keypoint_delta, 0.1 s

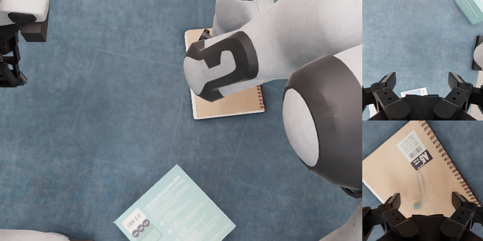R 101 978 417, 0 100 0, 88 0 -48, 85. L -249 702 322, 1 100 -1, -1 -1 -100, 85. Camera 1020, 0 96 29, 100 0 0

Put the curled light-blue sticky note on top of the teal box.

R499507503501500499502499501
